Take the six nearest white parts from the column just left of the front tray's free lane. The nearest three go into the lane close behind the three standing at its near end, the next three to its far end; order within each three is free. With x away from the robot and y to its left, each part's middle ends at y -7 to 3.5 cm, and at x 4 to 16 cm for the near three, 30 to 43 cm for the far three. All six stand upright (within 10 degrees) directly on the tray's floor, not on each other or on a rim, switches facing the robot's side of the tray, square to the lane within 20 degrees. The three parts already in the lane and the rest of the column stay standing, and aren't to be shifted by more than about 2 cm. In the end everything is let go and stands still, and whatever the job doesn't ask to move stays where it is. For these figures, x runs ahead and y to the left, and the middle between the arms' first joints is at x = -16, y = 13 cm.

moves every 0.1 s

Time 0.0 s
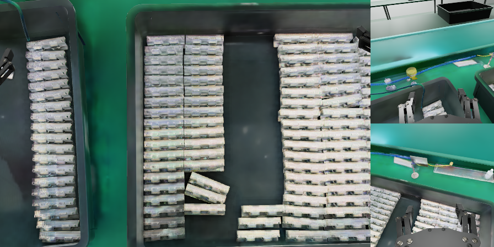C578 R577676330470556577594504534072e626666209 L418682321521529593598498478073e415697189

R489509495497501499460
R478519490495502498460
R480512492497500499467e505490504
R480512492496500500486e510481505
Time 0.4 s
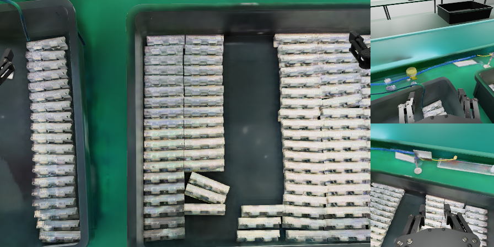C578 R571681327472560575595505532030e626666210 L418682321521529593598498478073e415697189

R479521489494502497495
R472523486493501498500
R479512491496500499500e505487510
R481512490497500499500e505486511
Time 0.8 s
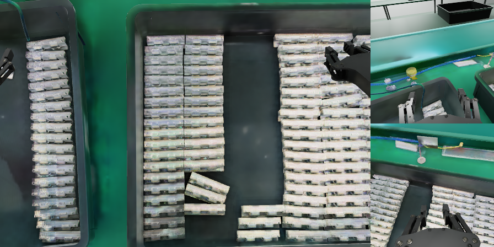C578 R563689323475567570596505529027e627663215 L418682321521529593598498478073e415697189

R480518486495501497500
R472521483493501498500
R480512490496500499500
R480511489496500500500e495505511
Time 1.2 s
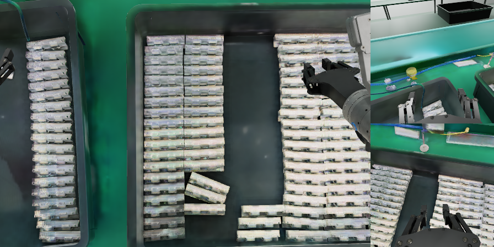C578 R555696318479573565596505526027e625666220 L418682321521529593598498478073e415697189

R479517484495502499500e493508514
R474519480494501498500
R481512486496500499500
R481511487496500500500
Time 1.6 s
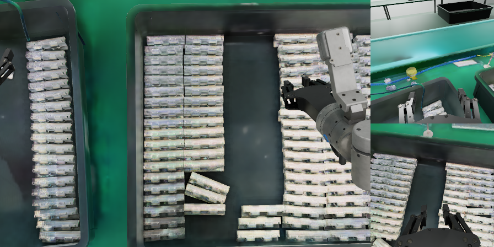C578 R548703312482578560597504523027e622670225 L418682321521529593598498478073e415697189

R480517482494502499500e492505514
R475520477493501499500e491505517
R484511486496500499500
R484511484496500499500
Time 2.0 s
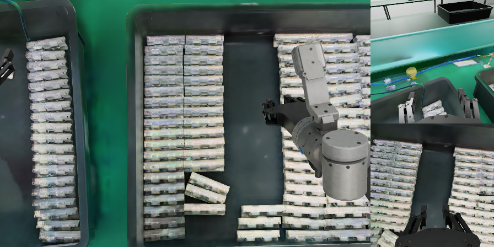C578 R541709305484582555598505521027e619673229 L418682321521529593598498478073e415697189

R483516479495502498500e504473530
R480518476494501498500
R489510486497500498500
R489509485497500498500e496473529
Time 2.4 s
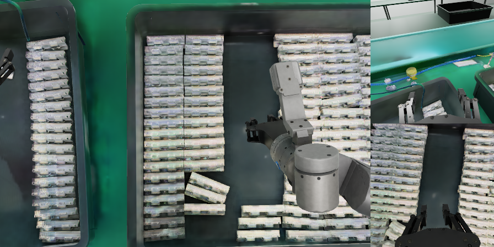C578 R534717296487587548598505517027e619662242 L418682321521529593598498478073e415697189

R486514478494501498500e490467538
R484515476495500497500
R489509486497500497500
R490510483496501498500e483482526
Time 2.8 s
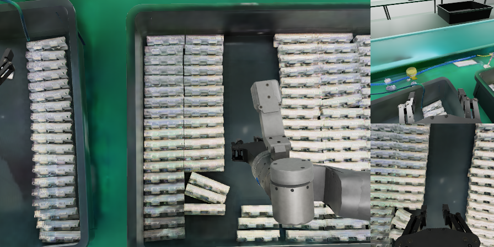C578 R529722288490591541599504515027e615654254 L418682321521529593598498478073e415697189

R488513478496502498500
R485516473495501498500
R490511482496500498500
R492510482496500498500e480491518
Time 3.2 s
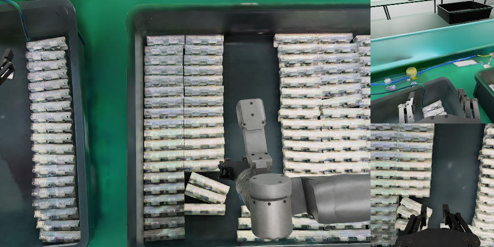C578 R523728278493594534599503511027e606649264 L418682321521529593598498478073e415697189

R490513475495502498500e474493520
R488515471494501498500
R492510481496500498500
R493511479496501498500e479500511
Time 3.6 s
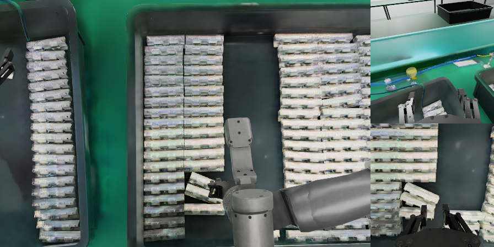C578 R520732270495596528600502509027e598649270 L418682321521529593598498478073e415697189

R492512475496501498500
R491512475496500499500
R493510479496501499500
R497507486497501499500
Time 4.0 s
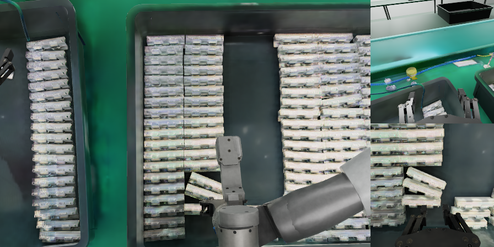C578 R516737260498597522600501507027e589651274 L418682321521529593598498478073e415697189

R497505490498500499500
R497506489498501499500
R497505489498500499500
R498504490498500499500
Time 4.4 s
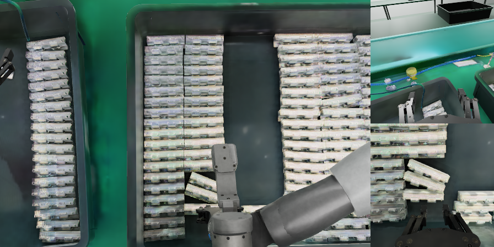C578 R515739256499598520600500506027e585652275 L418682321521529593598498478073e415697189

R499504492
R499504493498500500500
R498504493
R498503493498501500500e492500502
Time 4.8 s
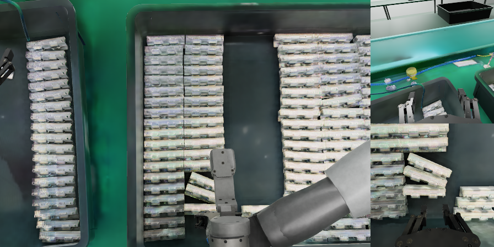C578 R514740253499598517600500506027e584653275 L418682321521529593598498478073e415697189

R498502494e492498503
hold
hold
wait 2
R500512498500504499500
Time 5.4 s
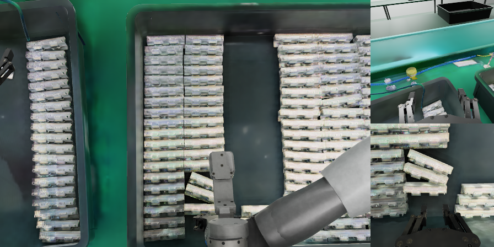C578 R514740252499599517600500506027e582652276 L418682321521529593598498478073e415697189

R500524496500508499500
R500527494500505500500
R501523496
R502516499
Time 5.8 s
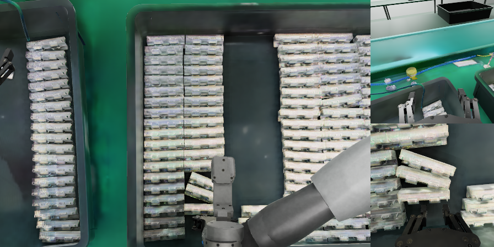C578 R514750251500598518600500498027e580658275 L418682321521529593598498478073e415697189

R501510502
R500506502
R500504502
R501502501499500500481
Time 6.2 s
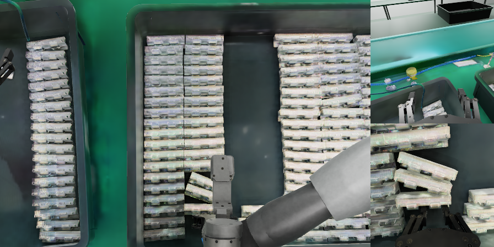C578 R514752252500598518600500499024e580659274 L418682321521529593598498478073e415697189

R501501500499500500481
R500500500500500500489
R500500499500500500491
R500500499500500500491
